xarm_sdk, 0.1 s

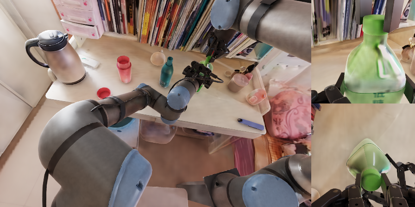R 540 -447 224, 0 0 -100, -100 1 0, 30. L 533 -440 138, 61 -73 -31, -76 -65 0, 78. Camera 114 -38 655, 47 -20 -86, -24 -97 10
right.set_servo_cartesian([540.0, -447.5, 224.4, -179.8, -0.1, -90.4])
right.set_gripper_position(296)
left.set_servo_cartesian([533.3, -440.1, 138.1, -179.4, -72.2, -50.4])
left.set_gripper_position(760)

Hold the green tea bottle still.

right.set_servo_cartesian([540.3, -447.5, 228.0, -179.8, -0.2, -91.1])
right.set_gripper_position(2)
left.set_servo_cartesian([533.3, -440.0, 138.1, -179.5, -72.1, -50.4])
left.set_gripper_position(365)
